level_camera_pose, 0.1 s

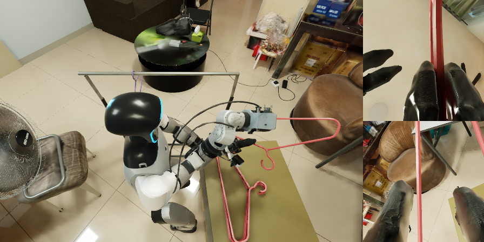R 300 477 339, 93 33 17, -6 59 -81, 34. L 284 609 338, 73 -68 -9, 63 61 49, 7. Camera 1584, 0 81 58, 100 0 0
R575619335593533517494559419034 L571652335573432491563561549007

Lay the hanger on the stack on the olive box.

R575619336593532518496558419036 L571651334572431491564560549000
